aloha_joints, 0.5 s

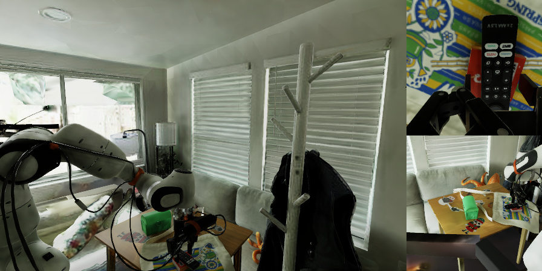R joints 21 -11 -39 -139 -9 131 -101, 443 -143 39, 0 0 -100, -100 -1 0, 63. Camera -34 -735 609, 70 71 -13, 71 -70 0
[0.365, -0.191, -0.675, -2.431, -0.153, 2.280, -1.770, 0.72]

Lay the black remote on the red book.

[0.357, -0.304, -0.634, -2.327, -0.201, 2.074, -1.726, 0.71]
